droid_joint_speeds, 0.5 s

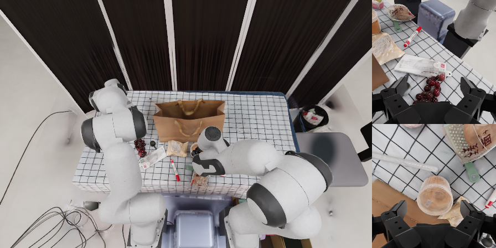R joints 17 -8 17 -163 2 168 128, 352 -30 131, 20 9 -98, -62 79 -5, 85. L joints 6 31 15 -103 -15 82 114, 422 351 154, -66 -41 -64, -66 72 22, 85. Camera -95 27 1182, 50 3 -86, 4 -100 -1

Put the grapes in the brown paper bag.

[0.00, 0.00, 0.00, 0.00, 0.00, 0.00, -0.01, 0.00, 0.18, 0.48, -0.12, 0.60, -0.01, -0.39, 0.21, 0.00]
